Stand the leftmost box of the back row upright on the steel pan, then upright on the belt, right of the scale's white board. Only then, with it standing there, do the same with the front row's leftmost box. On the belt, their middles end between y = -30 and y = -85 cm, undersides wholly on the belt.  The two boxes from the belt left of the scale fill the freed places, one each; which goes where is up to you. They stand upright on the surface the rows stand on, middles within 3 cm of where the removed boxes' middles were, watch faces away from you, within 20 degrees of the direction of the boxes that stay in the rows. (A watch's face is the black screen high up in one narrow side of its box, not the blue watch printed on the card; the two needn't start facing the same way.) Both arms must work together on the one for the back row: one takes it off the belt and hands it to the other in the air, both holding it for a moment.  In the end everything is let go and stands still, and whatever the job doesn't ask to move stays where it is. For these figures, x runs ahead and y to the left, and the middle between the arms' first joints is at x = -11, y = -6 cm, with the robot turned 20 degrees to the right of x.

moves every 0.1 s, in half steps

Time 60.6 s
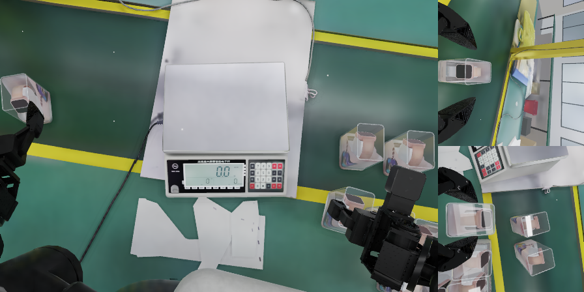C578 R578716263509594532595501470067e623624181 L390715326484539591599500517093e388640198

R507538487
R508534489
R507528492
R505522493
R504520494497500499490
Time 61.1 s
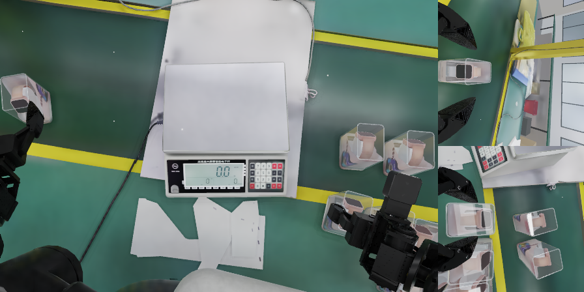C578 R580723262509594532595501470067e623626180 L390715326484539591599500517093e388640198

R502514495
R498514496
R498514496
R498516496
R498510496
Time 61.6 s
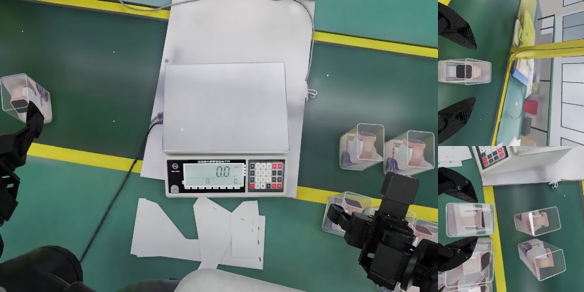C578 R580725261510594531595500470067e623627181 L390715326484539591599500517093e388640198

R498508496
R498508496
R498508496
R496506497
R497504499
R497504499
R497504499
R496504497
R496504497
R497504499
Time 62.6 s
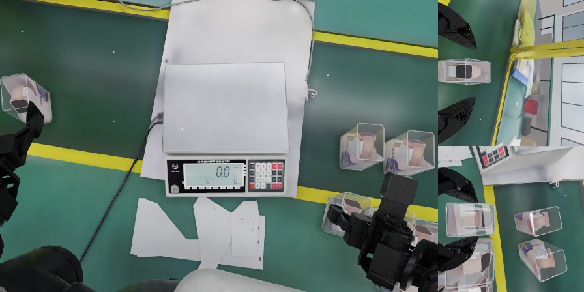C578 R580726261510594531595500470067e623627181 L390715326484539591599500517093e388640198

R497504499498500501520
R496504497498500501520
R498488496498500501517
R498472496500500500508
R489452510503490501500
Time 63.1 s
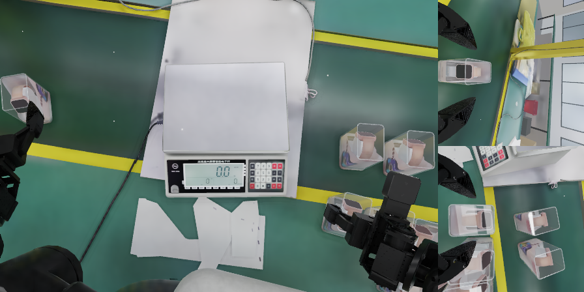C578 R580722261509595531596500471085e623626181 L390715326484539591599500517093e388640198

R477446516504478503500
R471450531508470503500
R465462533508464503500
R464466534508462503500
R466466535508464503500
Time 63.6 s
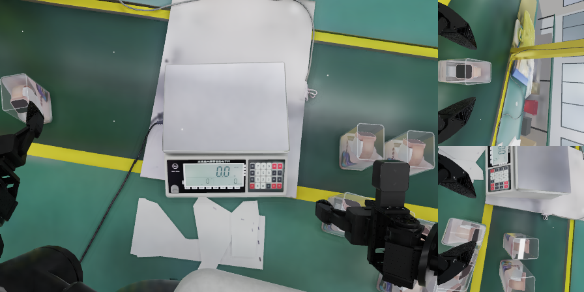C578 R570712268495593537600505502085e623620184 L390715326484539591599500517093e388640198

R467466533508464503500
R465466533508464503500
R466466535506464504500
R465466533506464504500
R466466535508466503500
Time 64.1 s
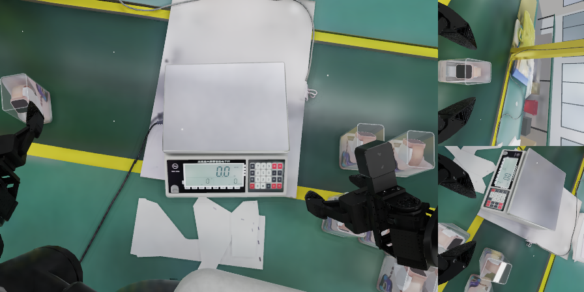C578 R560703276478590538593507536085e622615192 L390715326484539591599500517093e388640198

R465466533508464503500
R465466533508464503500
R465466533508464503500
R465468532507464501500
R465468532507464501500
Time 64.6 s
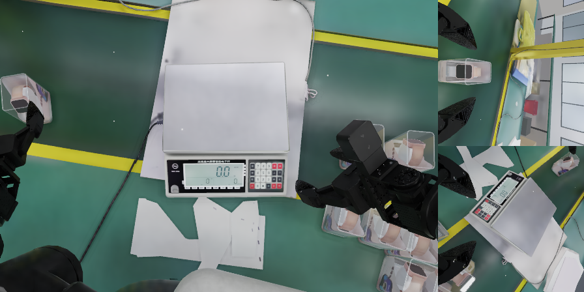C578 R550695283463587534575506566085e620611200 L390715326484539591599500517093e388640198

R465468532508464503500
R465468532506464504500
R462468531506464504500
R463468533508464503500
R465472529506464504500
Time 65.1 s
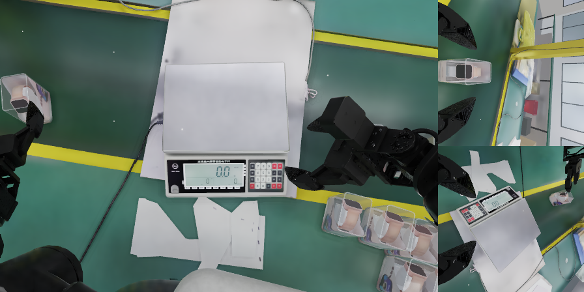C578 R540686291450583524548503588085e616608208 L390715326484539591599500517093e388640198

R466472531506466504500
R473478525506472504500
R477482521505476502500
R489494510502488499500
R497500504
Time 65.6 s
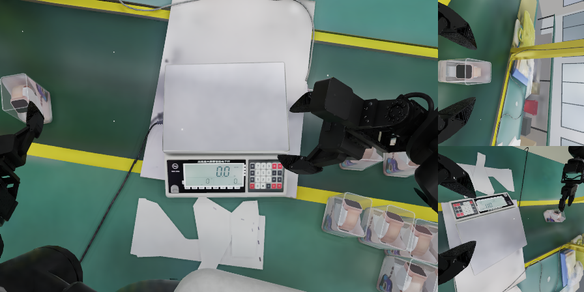C578 R534681296444581517529500596085e613606214 L390715326484539591599500517093e388640199

R500502500
hold
L496514502e501508506
L493548508499498498500e502530521
L491584518e505556540
L495604525e508568554
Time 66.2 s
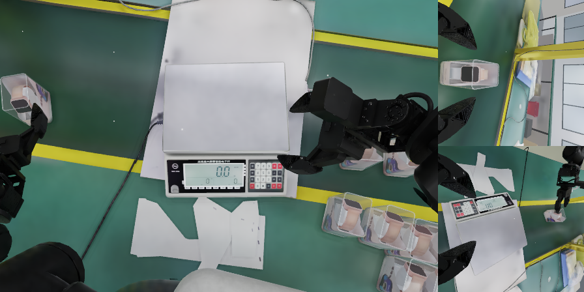C578 R534681296444581517529500596085e613606215 L388724328484539590598500518093e388645202

L499602528500502500500e510566560
L503584528500504500500e512554554
L503552519e508534538
L503522510e504514516
L502506504
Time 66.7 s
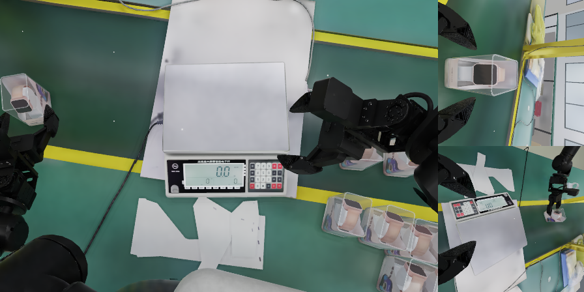C578 R534681296444581517529500596085e613606215 L387741332485540591599500517093e390657213

hold
hold
hold
L501498502501502502460
L501498502501502502460
L503500501500500500460
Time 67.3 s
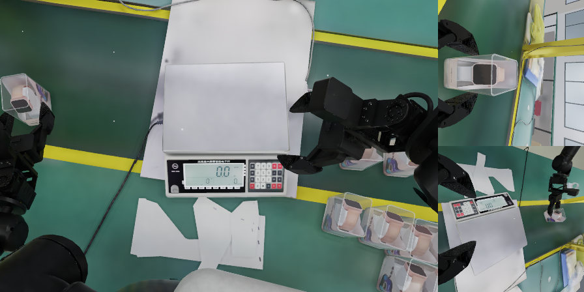C578 R534681296444581517529500596085e613606215 L387741333485539591599500516068e390657213

L502500499500500500460
L500498500500500500460
L500496500500500500460
L504478500500502500460
L507458501500504500490
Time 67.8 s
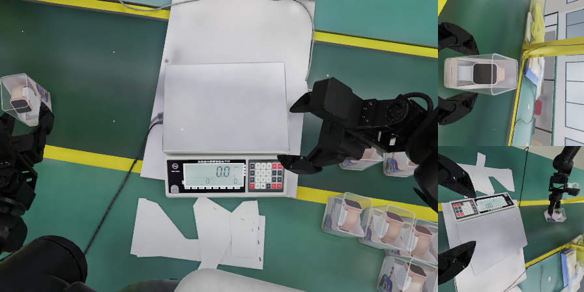C578 R534681296444581517529500596085e613606215 L388739332486540591599500515066e388654213

L536436500501514502490
L563428497499522503490
L583428496499526503490
L588430495501526502490
L591432494501526502490
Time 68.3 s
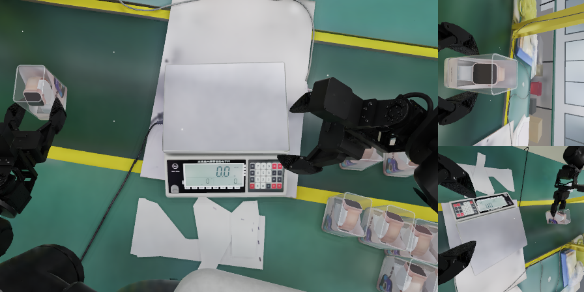C578 R534681296444581517529500596085e613606215 L406723331503541591600501496066e382640212

L591432494499526503490
L592430495499526503490
L592430495501526502490
L592430495501526502490
L594432495501526502490
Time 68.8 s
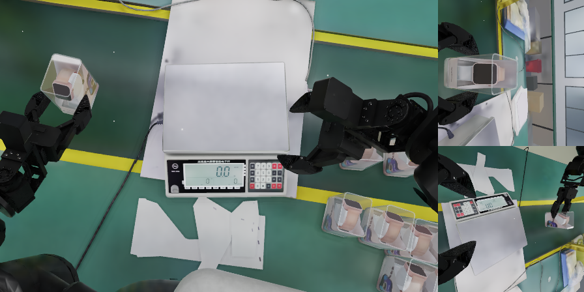C578 R534681296444581517529500596085e613606215 L429707329523542588596503473066e377626215

L594430495500526500490
L593430493500526500490
L572442497501520502490
L555456499501514502490
L527476500500508500490
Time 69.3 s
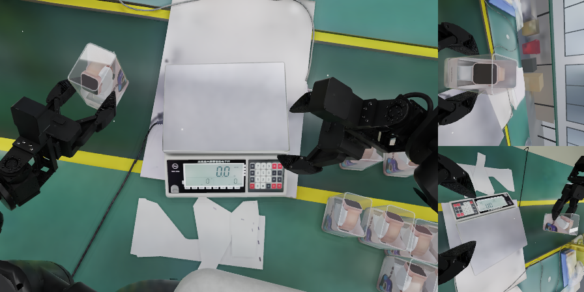C578 R534681296444581517529500596085e613606215 L447694327537543582590503457066e376619219

L510488502
hold
hold
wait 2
L505498502501504502490e499500507
L522502504501516506490e496492527
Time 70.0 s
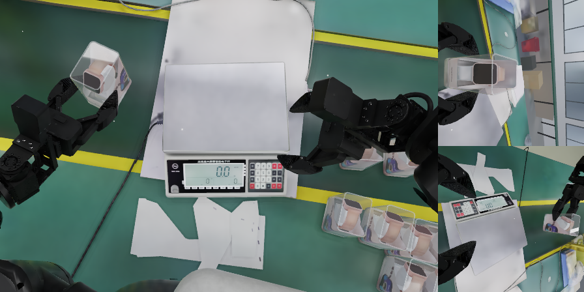C578 R534681296444581517529500596085e613606215 L449693327540544580589504454066e375617222

L547508508502532513490e492484558
L570512509501546515490e493480587
L594518503500558518490e498478609
L612522494498568519490e508482626
L629524481495572516490e520492636
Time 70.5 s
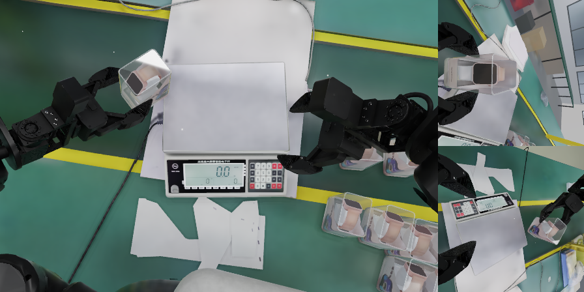C578 R534681296444581517529500596085e613606215 L471698326567552552555512417066e376614246

L641522468495574512490e534506640
L651520452495574507490e548520637
L651516440493568504490e559534627
L646506430490564498490e566544612
L635496426490556494490e568552593
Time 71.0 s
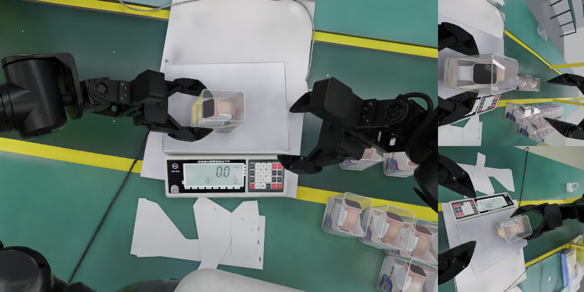C578 R534681296444581517529500596085e613606215 L505702312582557503499507400066e387619275

L616492432489546492490e564554573
L594488438489538492490e557550554
L569488455493526495490e543540536
L543490474497514495490e526524520
L518494491e511510508
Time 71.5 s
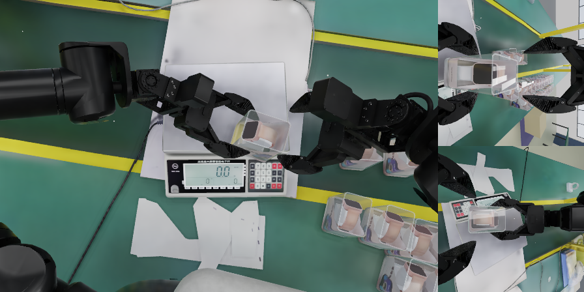C578 R534681296444581517529500596085e613606215 L526700298582552475470500405066e399630288

hold
hold
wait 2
L520486494
L537472490
L549460486
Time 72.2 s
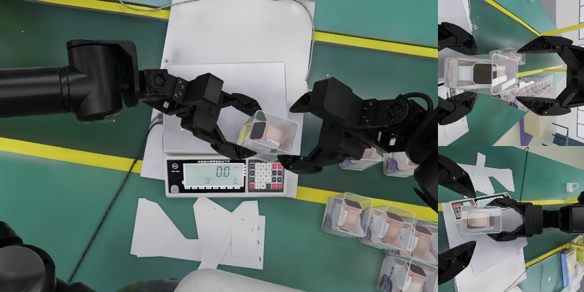C578 R534681296444581517529500596085e613606215 L529698297582552475470500404066e401630289

L547460487
L528476493
L511488495
hold
hold
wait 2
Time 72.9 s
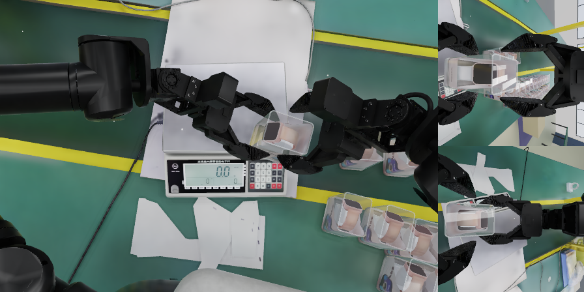C578 R534681296444581517529500596085e613606215 L535693296582551474470500405066e404631291

R500500500500500500460
R500500500500500500460
R500500500500500500460
R500500500500500500460
R500500500500500500460
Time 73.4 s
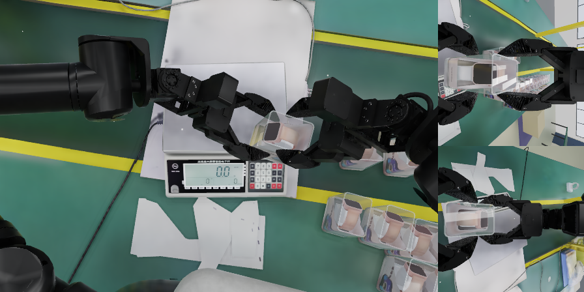C578 R534681296444581517529500596066e613606215 L535693295582551474470500405066e404631291

R500500500500500500460
hold
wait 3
L500500500500500500527
L500500500500500500527
L485492506498500501524
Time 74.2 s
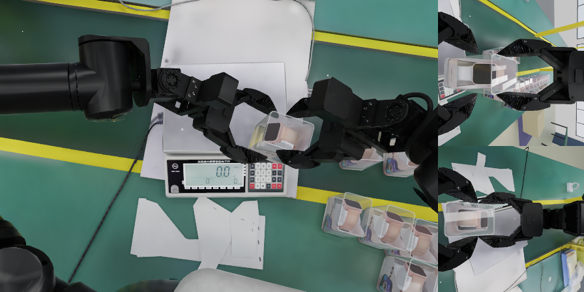C578 R534682295444581517529500596066e613606215 L535693295582551474470500405085e403630291

L471482510498500501512
L449466519
L431454524
L425452529
L427452529
